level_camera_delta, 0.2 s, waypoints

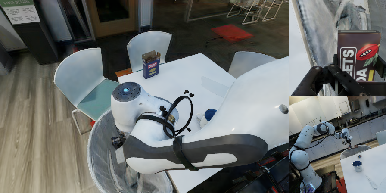R -43 586 227, -1 100 0, -96 -1 -28, 64. Camera 662, 2 76 65, 100 -2 0

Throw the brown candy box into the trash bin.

R488515503500499498460
